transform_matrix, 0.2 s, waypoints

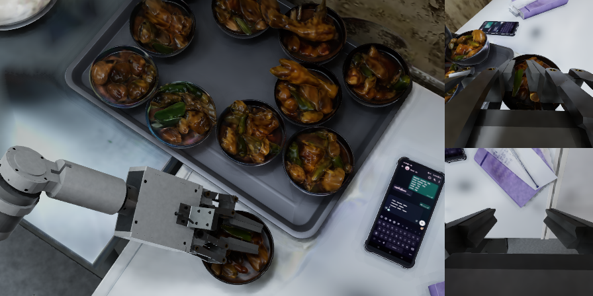R 406 -474 178, 3 1 -100, 0 -100 -1, 74. L 444 -71 66, 35 -67 -66, -92 -37 -11, 19. Camera 236 -162 1043, 29 19 -94, 55 -84 0
right matrix: 1.000 0.004 0.029 0.406 0.003 -1.000 0.012 -0.474 0.029 -0.012 -1.000 0.178; gripper: 0.074
left matrix: 0.169 -0.923 0.345 0.444 -0.648 -0.368 -0.666 -0.071 0.742 -0.111 -0.661 0.066; gripper: 0.019

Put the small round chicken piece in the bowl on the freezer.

right matrix: 1.000 0.004 0.028 0.405 0.003 -1.000 0.011 -0.474 0.028 -0.011 -1.000 0.178
left matrix: 0.166 -0.923 0.348 0.445 -0.647 -0.368 -0.668 -0.071 0.745 -0.114 -0.658 0.070; gripper: 0.021
